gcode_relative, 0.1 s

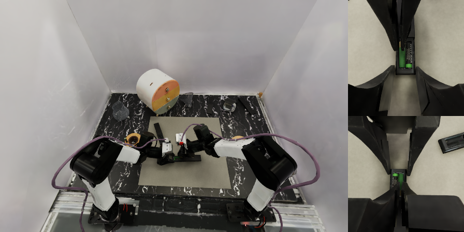R 266 2 54, 0 87 -48, 100 2 3, 4. L 257 36 22, 2 -91 -41, -100 -1 -1, 33. Camera -81 8 817, 62 2 -78, -1 -100 -3

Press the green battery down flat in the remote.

T1 G91 G1 X-1.1 Y-1.0 Z-5.6 A-0.6 B0.6 C0.0 S3.2
T2 G91 G1 X0.0 Y0.0 Z0.0 A0.0 B0.0 C0.0 S17.9
